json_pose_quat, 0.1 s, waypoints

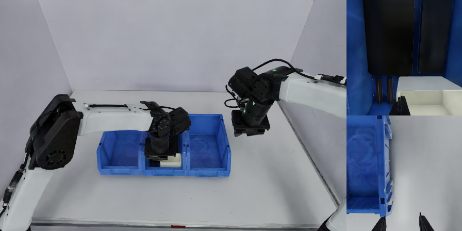R 310 -227 175, 26 1 -97, 1 -100 0, 39. L 298 43 59, 23 2 -97, 2 -100 -1, 2. Camera -179 -6 675, 76 1 -66, 2 -100 0
{"right": {"position": [0.310, -0.227, 0.175], "rotation": [0.003, -0.992, -0.004, -0.129], "gripper": 0.039}, "left": {"position": [0.298, 0.043, 0.059], "rotation": [0.008, -0.993, -0.008, -0.117], "gripper": 0.002}}

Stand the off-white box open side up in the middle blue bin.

{"right": {"position": [0.310, -0.227, 0.176], "rotation": [0.003, -0.992, -0.003, -0.124], "gripper": 0.040}, "left": {"position": [0.293, 0.045, 0.055], "rotation": [0.004, -0.985, -0.005, -0.170], "gripper": 0.000}}
